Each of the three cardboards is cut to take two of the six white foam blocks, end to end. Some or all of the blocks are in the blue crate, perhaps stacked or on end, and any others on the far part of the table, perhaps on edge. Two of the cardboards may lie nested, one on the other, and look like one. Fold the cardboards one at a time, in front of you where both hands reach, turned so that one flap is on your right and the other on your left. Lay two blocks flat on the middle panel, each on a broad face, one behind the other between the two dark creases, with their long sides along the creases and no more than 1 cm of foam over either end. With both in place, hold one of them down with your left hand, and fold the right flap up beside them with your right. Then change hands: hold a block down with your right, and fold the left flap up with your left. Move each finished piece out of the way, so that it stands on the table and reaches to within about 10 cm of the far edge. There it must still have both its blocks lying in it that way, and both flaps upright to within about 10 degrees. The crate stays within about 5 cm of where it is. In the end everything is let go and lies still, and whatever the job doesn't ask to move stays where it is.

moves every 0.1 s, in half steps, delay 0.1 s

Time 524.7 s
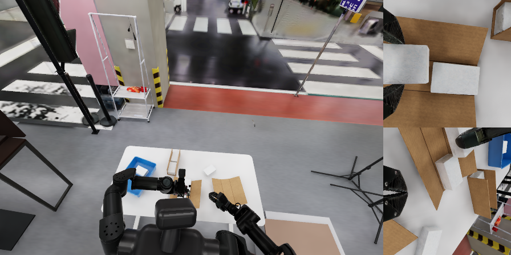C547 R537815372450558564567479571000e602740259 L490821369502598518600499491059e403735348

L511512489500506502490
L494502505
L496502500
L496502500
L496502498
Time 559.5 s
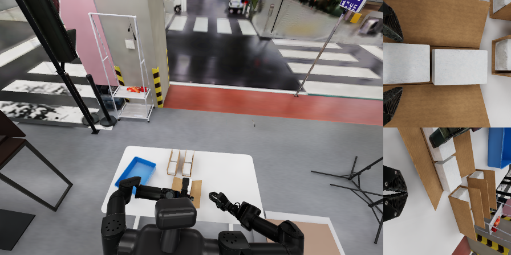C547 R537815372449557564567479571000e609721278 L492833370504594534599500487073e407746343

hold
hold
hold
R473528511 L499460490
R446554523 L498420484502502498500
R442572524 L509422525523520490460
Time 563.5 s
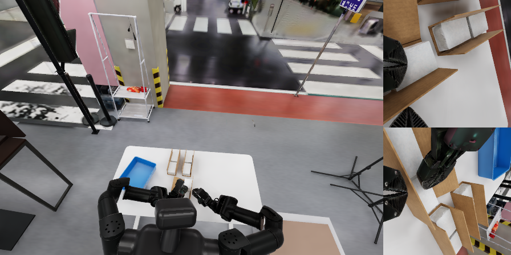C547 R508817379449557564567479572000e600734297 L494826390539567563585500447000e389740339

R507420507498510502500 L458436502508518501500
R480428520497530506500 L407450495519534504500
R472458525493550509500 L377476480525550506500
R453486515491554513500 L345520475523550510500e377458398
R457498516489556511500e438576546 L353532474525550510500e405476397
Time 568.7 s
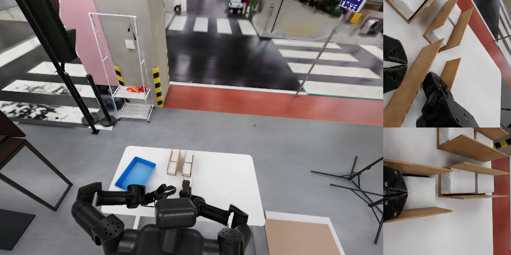C547 R497820389510569572599499487000e569763306 L471813383561557555557517419013e365728323

R524406441510498503526e554494458 L450428545493456489508
R532458416508498503522e553506430 L473452533497474492500
R528492413507498505509 L493480513500494496500
R517534448 L496498502
R499554486 L496498504
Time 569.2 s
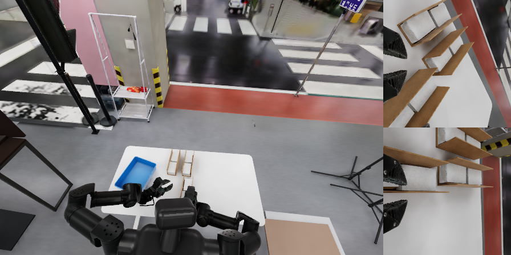C547 R504813373508565576599501488026e578762297 L466804388553556563571510431020e361724319

R497540506e486522477 L496498504
R498520504e488518479 L496498504
R499502506502502502474 L496498504
R499496510502502502474 L496498504
R497490510504500502482
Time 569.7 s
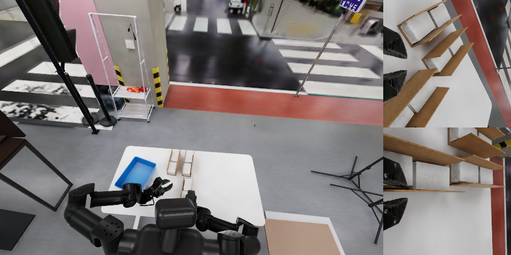C547 R503821373508565575599501488003e577765293 L465804388553556563571510431020e361724319

R499490510
R499490508
R499490508
R499492506
R499492506
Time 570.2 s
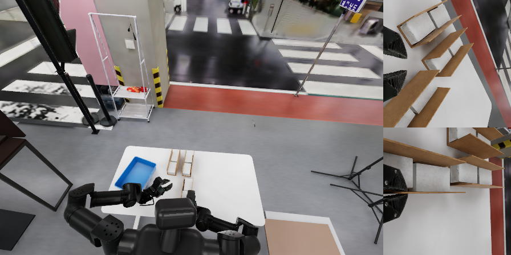C547 R503820373508565576599501488003e577765293 L465804388553556563572510431020e361724319

R498494504
R498496502
hold
hold
R522474500
R544450498
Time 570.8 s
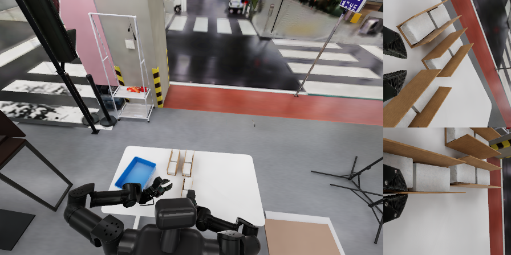C547 R504819373508565576599502488003e580762292 L465804388553556563572510431020e361724319

R591460505
R619484508
R621500546e563444468
R596500579e531464493
R566498616
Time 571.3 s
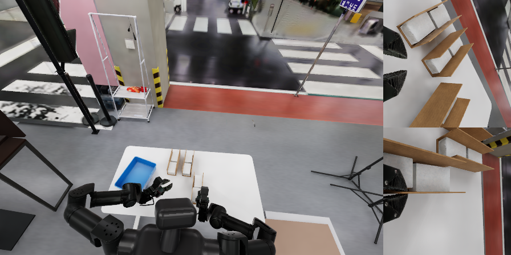C547 R528814384507565576599502489003e591752291 L465804388553556563572510431020e361724319

R545500632
R528496640
R532496640
R530496640
R530498640
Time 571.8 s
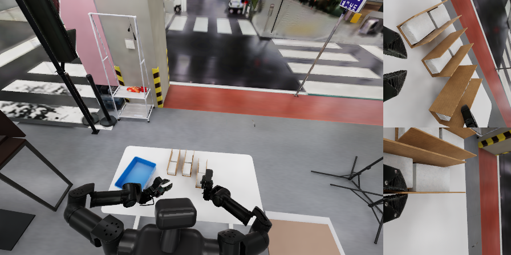C547 R534814414507564576599502489003e586751303 L465804388553556563572510431020e361724319

R528504622e444504564
R529510606e443504556
R520526558
R514536521
R508530499498502500516
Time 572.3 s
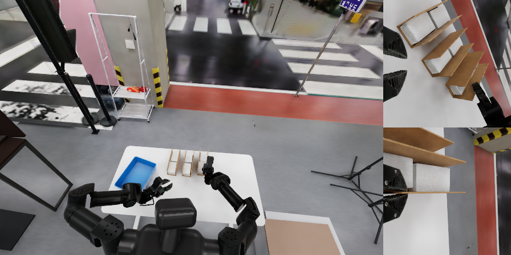C547 R538817435508563577599502488004e575752315 L465804388553556563572510431020e361724319

R503520494496500500516
R502508498498500500513
R504506498500500498506
R502506498
R502508496
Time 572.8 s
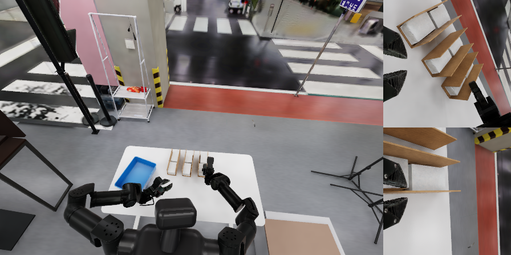C547 R538818435508564577599502488018e575753315 L465804388553556563572510431020e361724319

R502506496
R502504498
hold
hold
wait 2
R500484498 L500500500500500500530
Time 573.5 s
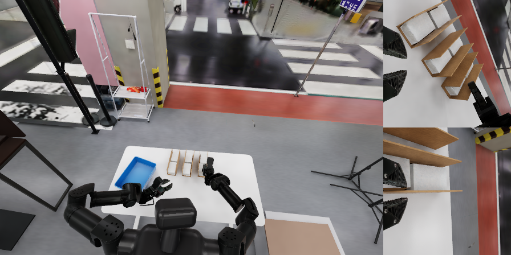C547 R538819435508564576599502488018e575752314 L465804388553556563572510431020e361724319

R500468496 L500500500500500500530
R497440486 L500500500500500500524
R496420476 L500500500500500500509
R500420438502498502532
R503428405502498502532
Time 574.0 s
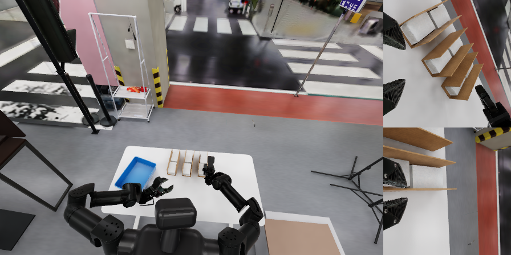C547 R539806428509564576599501487025e582749310 L465804388553556563572510431050e361724319

R506448397500498502525
R499454410500498502509
R499472450e522498462
R494488484e504506483
R498496498
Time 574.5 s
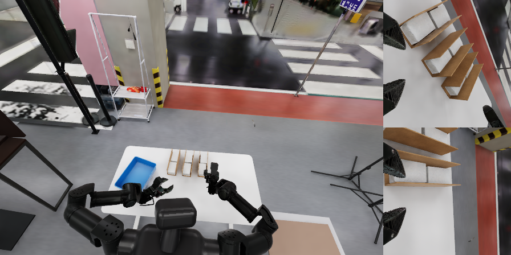C547 R540799410509565576599501488050e592747299 L465804388553556563572510431050e361724319

R498496500
R498496500
R498496500
hold
hold
hold
